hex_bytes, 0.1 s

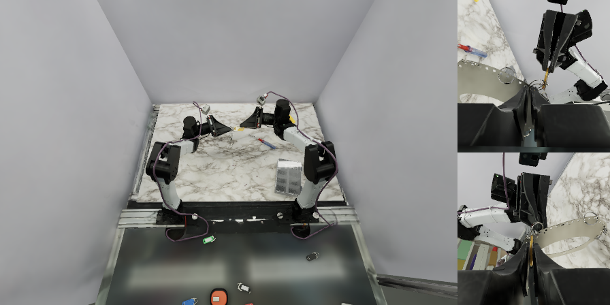R 72 698 561, -98 6 16, 13 87 48, 3. L 1 731 559, 94 -5 34, 6 -95 -30, 3. Camera 952, 0 87 50, 100 0 0

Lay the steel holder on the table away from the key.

800800800800800800FFF80080080080A80080EFFF
